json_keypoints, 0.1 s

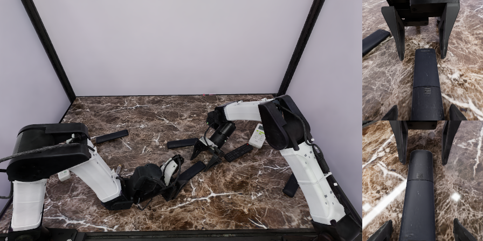R 287 -70 15, -56 60 -58, 73 69 1, 66. L 220 2 20, 60 -66 -45, -75 -66 -1, 57. Camera -174 -20 663, 73 3 -68, 4 -100 -1
{"right": {"points": [353.5, -141.6, 84.2, 255.2, -99.8, 14.6, 317.9, -40.3, 15.4]}, "left": {"points": [148.2, 82.2, 74.3, 191.2, -23.1, 20.0, 248.8, 28.1, 20.9]}}

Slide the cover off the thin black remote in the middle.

{"right": {"points": [351.0, -144.7, 81.9, 250.4, -102.2, 15.5, 314.8, -42.5, 14.2]}, "left": {"points": [148.3, 82.0, 74.7, 191.1, -23.7, 20.8, 249.2, 28.0, 21.6]}}
